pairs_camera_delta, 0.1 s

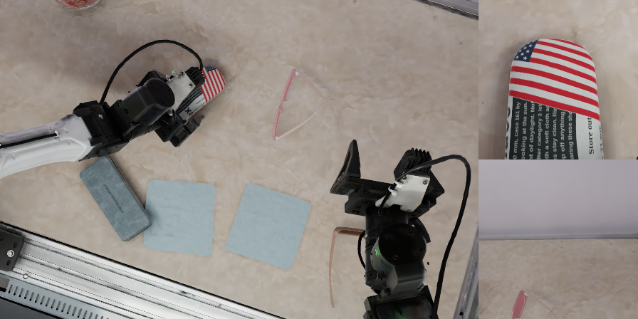R 215 -6 831, 10 -89 44, 98 17 13, 95. L -109 -114 1111, 49 -31 81, 63 77 -8, 89. Camera 1125, 0 -14 -99

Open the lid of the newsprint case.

R: position x=+0 y=+0 z=+0 | L: position x=+0 y=+0 z=+0 grip=-1
